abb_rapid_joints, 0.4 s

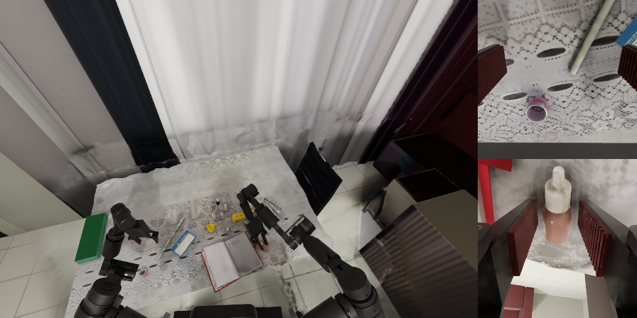R joints -34 93 79 -54 19 130 -5, 369 -177 19, -37 -34 -86, 67 -74 0, 34. L joints 50 72 -96 -112 -47 142 -50, 377 462 121, 0 -2 -100, 2 -100 2, 86. Camera -74 -48 1244, 68 0 -73, -4 -100 -3
T_ROB_R: MoveAbsJ [-34.2,92.6,79.2,-54.2,19.3,129.7,-5.1], vmax, fine, tool0;
T_ROB_R: g_MoveTo 34.4;
T_ROB_L: MoveAbsJ [49.8,72.1,-96.2,-112.1,-47.3,142.4,-49.6], vmax, fine, tool0;
T_ROB_L: g_MoveTo 85.6;

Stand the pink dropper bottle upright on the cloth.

T_ROB_R: MoveAbsJ [-34.3,92.6,79.1,-54.6,19.3,129.9,-5.0], vmax, fine, tool0;
T_ROB_R: g_MoveTo 11.8;
